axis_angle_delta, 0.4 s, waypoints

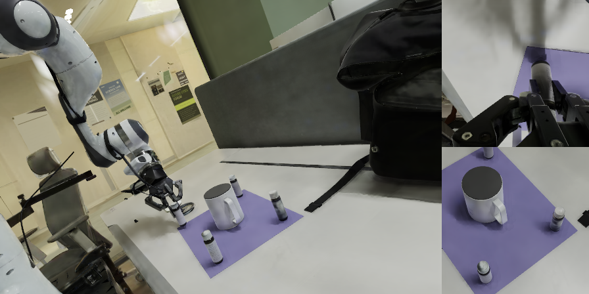R 404 132 56, -5 -55 -84, 100 -6 -2, 21. Camera 174 -697 364, 48 85 -20, 76 -52 -38

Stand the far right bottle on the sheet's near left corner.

position: 1.0 -1.0 -1.0; rotation: -0.95 -0.28 -0.09 3.4; gripper: 0.0
